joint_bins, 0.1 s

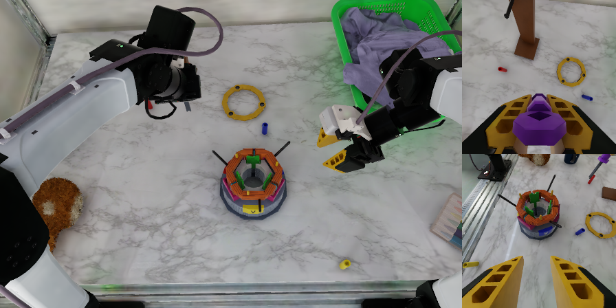R joints 8 99 71 -65 -48 -94, 281 -146 126, -11 73 -67, 99 15 1, 36. L joints -25 105 88 -42 -12 -26, 431 132 146, 54 -4 -84, 3 -100 7, 19. Camera -4 8 696, 45 4 -89, -1 -100 -5

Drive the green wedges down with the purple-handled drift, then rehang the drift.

128 128 128 128 128 128 99 114 128 139 109 117 107 0
